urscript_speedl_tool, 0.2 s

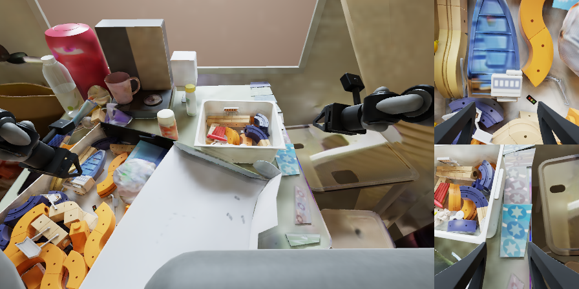R 297 385 461, -25 71 66, 96 24 11, 40. L -409 478 365, 8 95 29, 97 -1 -23, 59. Base. Camera 608, 0 71 70, 100 -1 0

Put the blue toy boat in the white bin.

speedl(in_tool([0.003, 0.000, -0.002, -0.01, 0.02, 0.00]), a=5) # right
rq_move(137) # right
speedl(in_tool([-0.006, -0.004, -0.001, 0.01, -0.01, 0.01]), a=5) # left
rq_move(85) # left
set_base([0.000, 0.000, 0.00])
